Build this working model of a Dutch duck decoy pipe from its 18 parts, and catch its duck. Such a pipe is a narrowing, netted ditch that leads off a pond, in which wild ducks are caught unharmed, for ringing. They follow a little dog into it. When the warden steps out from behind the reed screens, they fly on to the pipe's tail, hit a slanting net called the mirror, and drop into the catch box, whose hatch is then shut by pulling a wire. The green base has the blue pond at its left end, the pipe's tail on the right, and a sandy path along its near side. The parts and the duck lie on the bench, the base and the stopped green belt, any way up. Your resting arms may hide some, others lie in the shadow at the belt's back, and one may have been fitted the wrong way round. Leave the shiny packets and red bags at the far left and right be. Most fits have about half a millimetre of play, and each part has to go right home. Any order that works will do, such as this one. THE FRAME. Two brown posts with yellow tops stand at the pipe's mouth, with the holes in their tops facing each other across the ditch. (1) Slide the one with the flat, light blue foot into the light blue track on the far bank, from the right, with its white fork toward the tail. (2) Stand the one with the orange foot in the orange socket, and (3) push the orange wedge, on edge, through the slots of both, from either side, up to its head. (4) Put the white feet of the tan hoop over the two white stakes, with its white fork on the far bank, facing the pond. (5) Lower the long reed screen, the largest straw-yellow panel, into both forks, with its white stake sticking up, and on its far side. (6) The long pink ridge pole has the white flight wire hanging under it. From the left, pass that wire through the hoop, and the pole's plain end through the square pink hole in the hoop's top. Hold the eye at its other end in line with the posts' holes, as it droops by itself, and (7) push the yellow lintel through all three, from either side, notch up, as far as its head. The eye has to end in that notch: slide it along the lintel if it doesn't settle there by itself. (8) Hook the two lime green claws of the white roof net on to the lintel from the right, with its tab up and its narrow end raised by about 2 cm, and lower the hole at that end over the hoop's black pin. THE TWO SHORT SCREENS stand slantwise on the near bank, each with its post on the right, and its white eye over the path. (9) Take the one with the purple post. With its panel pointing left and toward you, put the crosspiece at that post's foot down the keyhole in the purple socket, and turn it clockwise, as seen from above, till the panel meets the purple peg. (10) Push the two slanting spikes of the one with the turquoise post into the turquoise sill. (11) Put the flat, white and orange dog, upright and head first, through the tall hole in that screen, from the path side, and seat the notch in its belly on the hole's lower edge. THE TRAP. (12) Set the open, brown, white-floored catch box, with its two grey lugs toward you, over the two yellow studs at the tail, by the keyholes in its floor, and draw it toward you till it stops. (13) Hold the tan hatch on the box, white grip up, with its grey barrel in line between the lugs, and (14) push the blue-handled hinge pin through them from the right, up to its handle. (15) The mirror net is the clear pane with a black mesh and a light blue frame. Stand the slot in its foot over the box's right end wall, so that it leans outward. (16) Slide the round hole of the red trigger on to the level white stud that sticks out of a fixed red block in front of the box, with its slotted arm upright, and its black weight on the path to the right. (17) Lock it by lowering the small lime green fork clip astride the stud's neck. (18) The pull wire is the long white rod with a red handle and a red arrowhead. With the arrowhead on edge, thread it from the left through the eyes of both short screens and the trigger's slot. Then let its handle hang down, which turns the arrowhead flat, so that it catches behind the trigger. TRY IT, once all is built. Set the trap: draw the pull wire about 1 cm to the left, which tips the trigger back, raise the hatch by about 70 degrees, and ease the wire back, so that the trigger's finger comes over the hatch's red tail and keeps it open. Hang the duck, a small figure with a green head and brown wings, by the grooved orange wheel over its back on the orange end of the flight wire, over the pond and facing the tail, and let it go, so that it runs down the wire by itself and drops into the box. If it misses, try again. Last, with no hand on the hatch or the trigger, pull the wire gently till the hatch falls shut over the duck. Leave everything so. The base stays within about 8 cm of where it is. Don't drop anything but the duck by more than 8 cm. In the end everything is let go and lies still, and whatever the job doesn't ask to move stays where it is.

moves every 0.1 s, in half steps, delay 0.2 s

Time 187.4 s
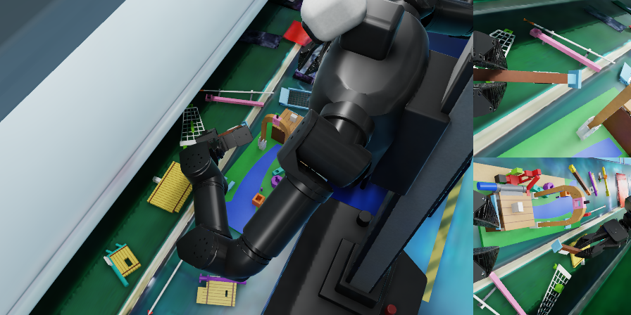C556 R543773515442558442429500571022e645710502 L476796467510568573536566434014e488727338

L505486486514526525490
L503486486516526527490
L505488484516524527490
L505488486514524527490
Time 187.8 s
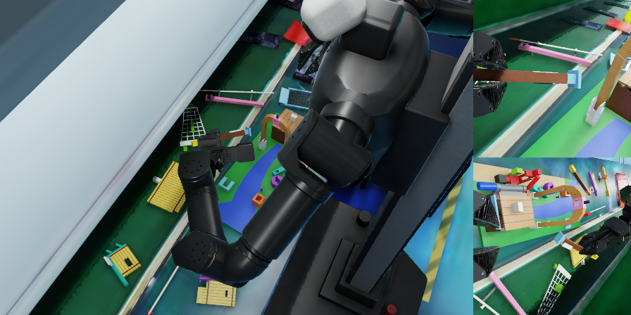C556 R543773515442558442429500571022e645710502 L476792464511561578510578438014e487723334

L507486487514524527490
L507486489514524527490
L511488487514526527490
L515484489514526527490
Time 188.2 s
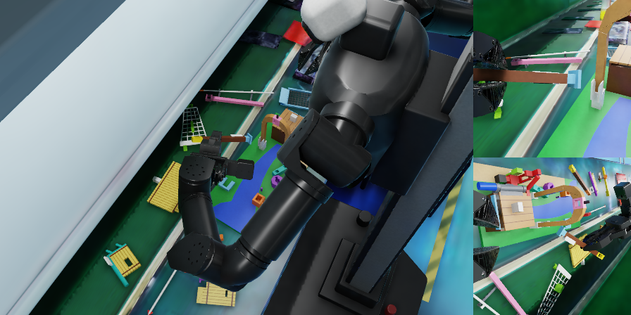C556 R543773515442558442429500571022e645710502 L477790462513555582483583447014e485720332

L513486489514524527490
L515486489516526525490
L517486487514526527490
L513488487514524527490e505496490
